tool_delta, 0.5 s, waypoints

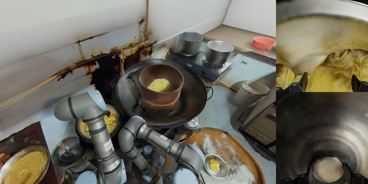R 44 1444 329, -2 98 -21, 100 0 -7, 62. L -359 1065 693, 8 100 -3, 92 -8 -38, 76. Camera 1747, -2 72 69, 100 3 0

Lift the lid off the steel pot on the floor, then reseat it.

R500500500500500500482 L498510509500500500499
